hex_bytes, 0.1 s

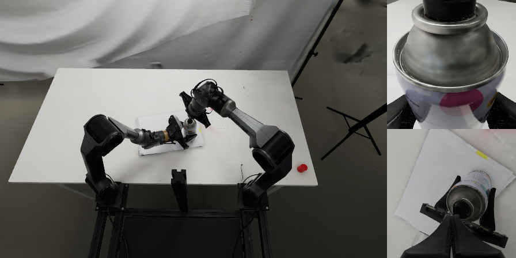R 1 716 451, -21 95 23, 63 31 -71, 0. L 0 850 452, 81 41 43, 47 -1 -88, 60. Camera 928, 1 88 47, 100 -1 0

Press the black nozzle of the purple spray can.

80181B838800800800FFF800800800800800800CDC
